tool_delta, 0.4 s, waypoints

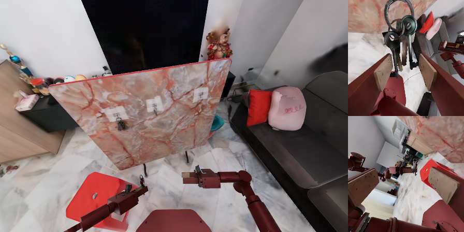R 54 614 146, -100 1 -1, 0 87 50, 74. L -154 687 110, 68 52 52, 67 -73 -15, 38. Base. Camera 975, 0 76 66, 100 0 0

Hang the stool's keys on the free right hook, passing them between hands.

R500500500500500500500 L496567545463496506486
